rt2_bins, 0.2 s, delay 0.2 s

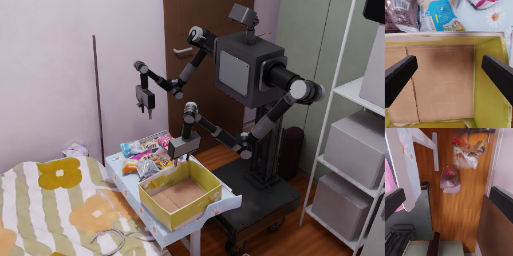R 394 -410 131, 2 1 -100, 1 -100 -1, 82. L 480 116 167, 1 -23 -97, -100 -2 0, 61. Camera 1212 1303 1316, -46 -69 -56, -83 56 0

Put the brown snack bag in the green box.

0 128 128 128 128 128 128 0 158 102 120 132 128 125 1
